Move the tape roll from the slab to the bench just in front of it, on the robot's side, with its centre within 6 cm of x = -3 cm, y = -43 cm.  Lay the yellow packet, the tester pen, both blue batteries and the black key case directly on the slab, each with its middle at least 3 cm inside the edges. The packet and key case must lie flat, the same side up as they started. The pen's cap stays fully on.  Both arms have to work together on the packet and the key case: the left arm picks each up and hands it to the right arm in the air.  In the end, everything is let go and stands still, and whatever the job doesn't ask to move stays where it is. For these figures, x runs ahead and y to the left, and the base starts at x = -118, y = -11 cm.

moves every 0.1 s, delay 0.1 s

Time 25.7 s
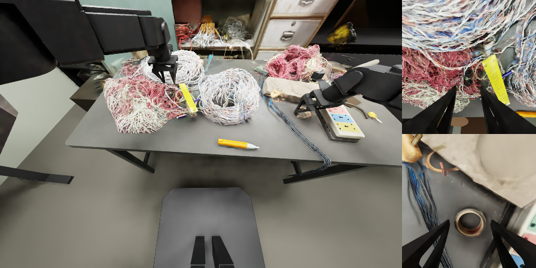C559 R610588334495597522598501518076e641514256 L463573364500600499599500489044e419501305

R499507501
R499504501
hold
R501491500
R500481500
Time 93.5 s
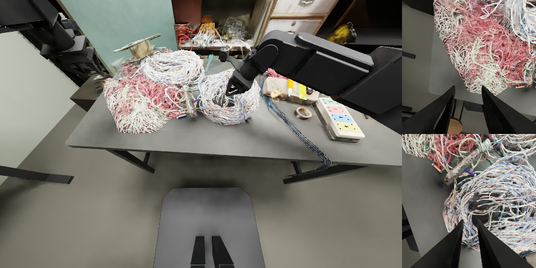C559 R523569340460590517542501591026e611528294 L406552344497599517598499520049e380487266

R480498500500490497500e482483516
R475497498499489498500e478481518
R476498496500484495500
R481499501500491496500
R475499497499489497500
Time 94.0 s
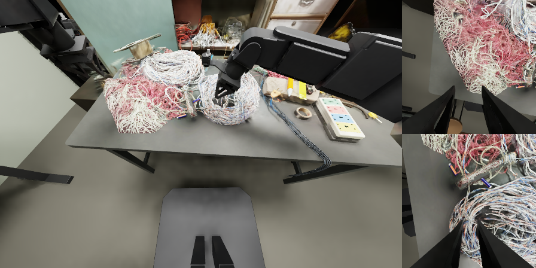C559 R511569337462592507519500598026e601523302 L406552344497599517598499520049e380487266

R474500496499484496500
R480498502500491497500e476480514
R476498499500490497500e472478514
R477498498502484494500
R482499501501491496500
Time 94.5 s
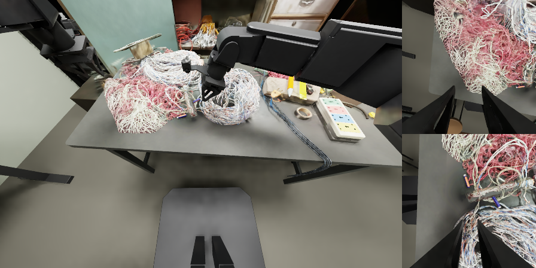C559 R499570334466594498495501600026e588518308 L406552344497599517598499520049e380487266

R475499497500490497500
R475500496501485496500e463482510
R480499503501491496500e469480508
R479500500502493497500
R482506500501494498500
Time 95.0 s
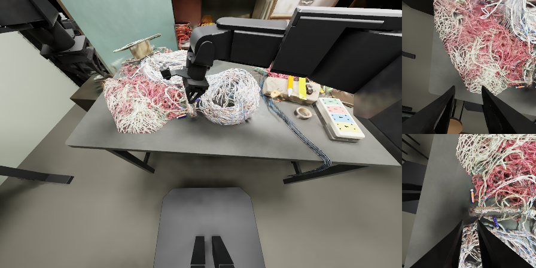C559 R486570331472596492474501596026e572514313 L406552344497599517598499520049e380487266

R482508501501495497500
R481507498501495498500
R487507499501497498500
R496506502e490493501
R500508502e494494500
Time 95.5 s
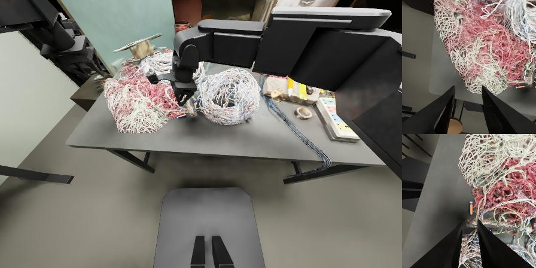C559 R477573330474596490466501594026e562513314 L406552344497599517598499520049e380487266

R502508503
R499504504
R499506502
R499507501
R500508501
